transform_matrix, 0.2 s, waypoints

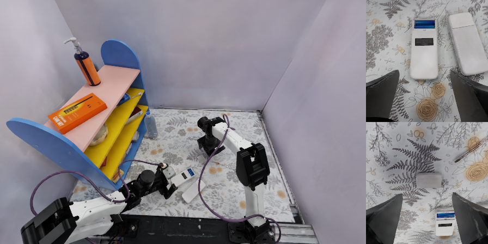R 367 -116 62, 7 -14 -99, -86 -51 1, 73. L 201 59 64, 50 -75 -43, -83 -56 0, 78. Camera -75 8 859, 64 1 -77, 4 -100 1
right matrix: 0.502 -0.862 0.071 0.367 -0.851 -0.507 -0.135 -0.116 0.152 0.008 -0.988 0.062; gripper: 0.073
left matrix: 0.246 -0.828 0.505 0.201 -0.356 -0.561 -0.747 0.059 0.901 0.004 -0.433 0.064; gripper: 0.078

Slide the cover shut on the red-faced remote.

right gripper: 0.074
left matrix: 0.250 -0.826 0.505 0.201 -0.359 -0.563 -0.744 0.060 0.899 0.004 -0.437 0.062
